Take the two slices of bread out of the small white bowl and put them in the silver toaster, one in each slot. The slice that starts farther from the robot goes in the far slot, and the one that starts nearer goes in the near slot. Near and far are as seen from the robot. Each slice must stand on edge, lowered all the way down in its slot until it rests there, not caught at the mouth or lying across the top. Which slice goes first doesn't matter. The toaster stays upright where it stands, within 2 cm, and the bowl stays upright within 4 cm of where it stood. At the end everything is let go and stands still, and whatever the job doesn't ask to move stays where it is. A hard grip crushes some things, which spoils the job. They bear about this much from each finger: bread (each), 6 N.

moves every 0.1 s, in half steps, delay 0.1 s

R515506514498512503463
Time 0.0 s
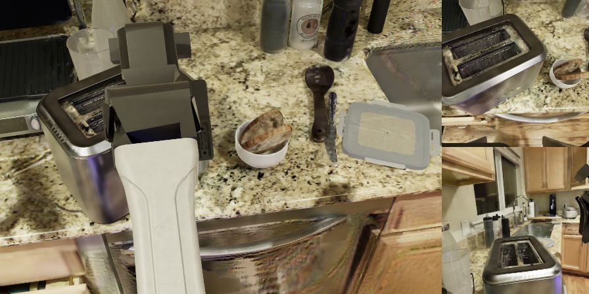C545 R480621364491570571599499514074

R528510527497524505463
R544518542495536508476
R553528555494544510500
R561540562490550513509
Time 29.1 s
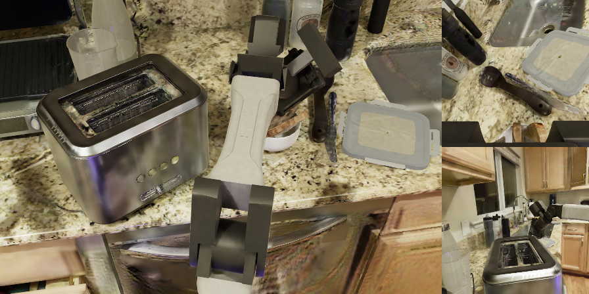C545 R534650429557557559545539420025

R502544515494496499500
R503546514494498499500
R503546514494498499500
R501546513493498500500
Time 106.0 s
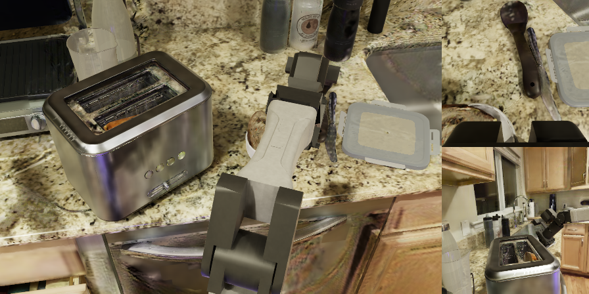C545 R537667415520573565595502469005

R507496497501494494500
R507496497500496496500
R507498500
R507498500
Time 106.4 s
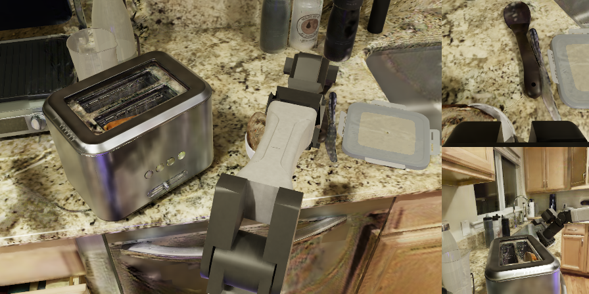C545 R537667414519573566596501472005

R506498499
R504498500
hold
R502498501501502498527
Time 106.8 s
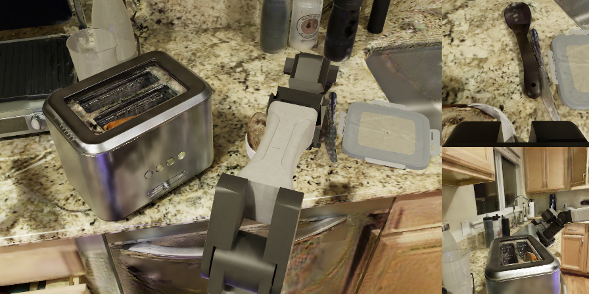C545 R537667414519572566596500472005

R502498501500502500527
R502498501500502500518
hold
hold
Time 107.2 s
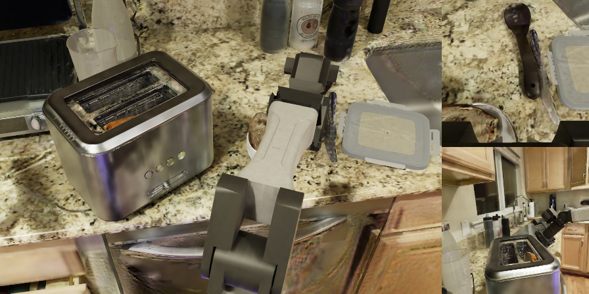C545 R538667415519572567596500472032

hold
hold
hold
hold
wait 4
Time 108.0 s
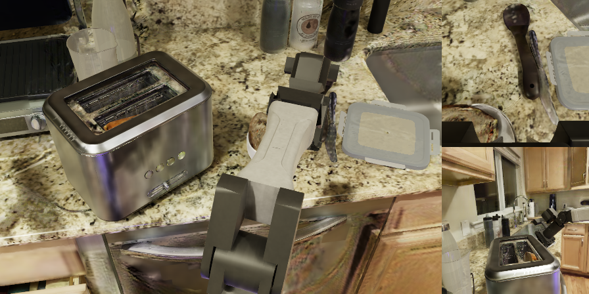C545 R538667415520572567596500472031

R498504499
R497508498
R498508496
R498508496
R497508498
R498508496
R498508496
R498508496
R498494496499502502538
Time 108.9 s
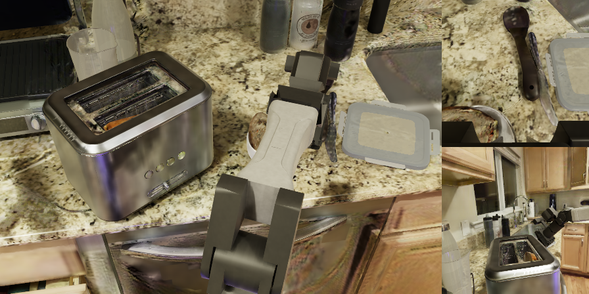C545 R538666415520571567596500472031

R499478497499504502538
R494454499504518505525
R490430501506532509500
R474428519513542510500
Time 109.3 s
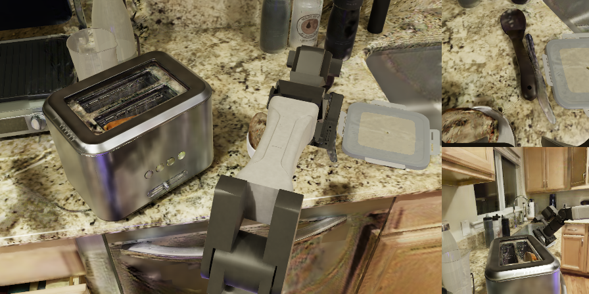C545 R538662415522571567594502467070

R453432534517546511500
R442468544515540510500
R447512540507532511500
R464546532498528511500
